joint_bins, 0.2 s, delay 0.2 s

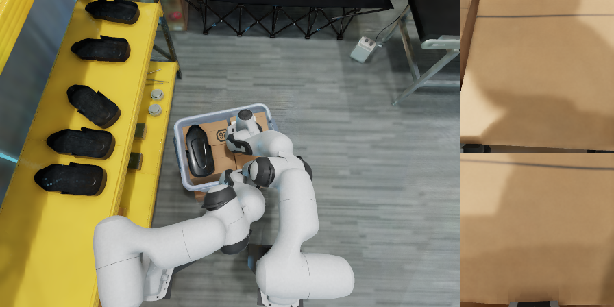R joints 3 94 15 -57 -29 146 -124, 637 -87 -220, -3 0 -100, -27 96 1, 0. L joints -69 90 22 -83 -50 170 10, 449 -124 -224, 24 7 -97, 27 -96 0, 70. Camera 72 -49 1120, 33 2 -94, 6 -100 0

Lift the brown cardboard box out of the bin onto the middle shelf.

128 127 128 127 128 129 129 0 128 128 128 128 128 128 127 229
